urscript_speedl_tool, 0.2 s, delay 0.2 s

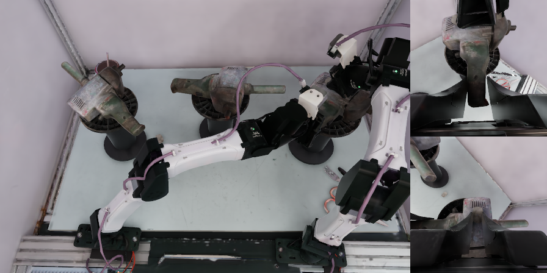R 336 661 583, -45 54 71, 70 -28 65, 24. L 271 720 473, 76 31 57, 63 -13 -76, 47. Camera 967, -3 85 52, 100 4 0

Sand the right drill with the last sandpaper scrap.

speedl(in_tool([-0.008, -0.002, -0.016, 0.00, 0.02, 0.02]), a=5) # right
rq_move(255) # right
speedl(in_tool([0.000, 0.000, 0.000, 0.00, 0.00, 0.00]), a=5) # left
rq_move(253) # left
